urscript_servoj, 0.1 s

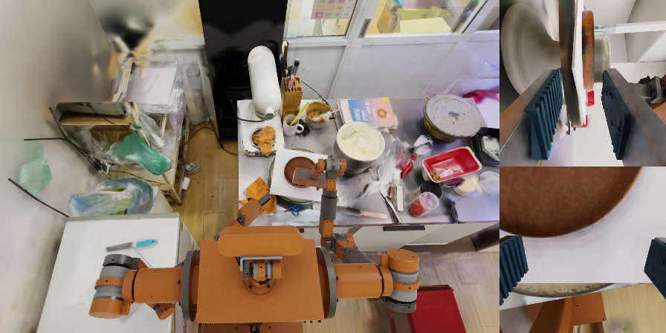R joints 126 -96 -90 -97 -10 124 9, 451 -256 172, 17 -5 -98, -21 -98 1, 75. L joints -80 -92 142 -89 -47 -5 -33, 419 -72 120, 66 -75 -3, 1 -4 100, 26. Camera -93 27 1368, 48 -2 -88, -2 -100 1
servoj([2.2000, -1.6800, -1.5671, -1.6982, -0.1727, 2.1582, 0.1642]) # right
rq_move(39) # right
servoj([-1.4006, -1.6076, 2.4831, -1.5606, -0.8244, -0.0848, -0.5788]) # left
rq_move(180) # left

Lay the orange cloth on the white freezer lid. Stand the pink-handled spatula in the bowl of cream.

servoj([2.1697, -1.5139, -1.5059, -1.7689, 0.0338, 2.2073, -0.1321]) # right
rq_move(75) # right
servoj([-1.4731, -1.4428, 2.5451, -1.6463, -0.8213, -0.0195, -0.5894]) # left
rq_move(160) # left
